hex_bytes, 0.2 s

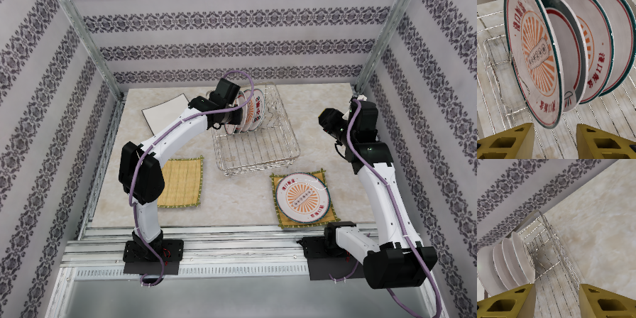R 269 646 530, -12 49 86, 81 56 -20, 28. L -38 732 623, 22 76 61, 97 -10 -21, 28. Camera 939, -2 86 51, 100 2 0

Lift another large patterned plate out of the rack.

800800800800800800B5D7F580A902800800800B1F
